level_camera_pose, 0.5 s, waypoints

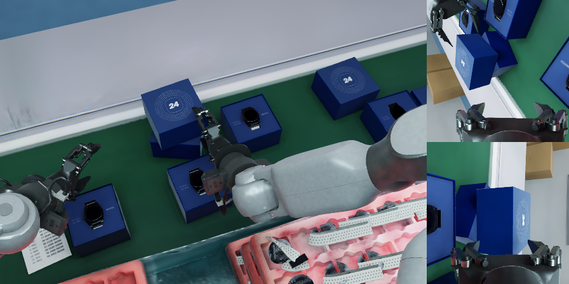R -36 899 592, -39 46 80, -21 -89 41, 88. L -262 872 476, 28 62 73, -38 77 -50, 88. Camera 1036, 0 86 52, 100 0 0
R491725398461546580479411541088 L434718369528562573462577450088

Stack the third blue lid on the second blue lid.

R492719396461550578478413545089 L434718369528562573462577450089
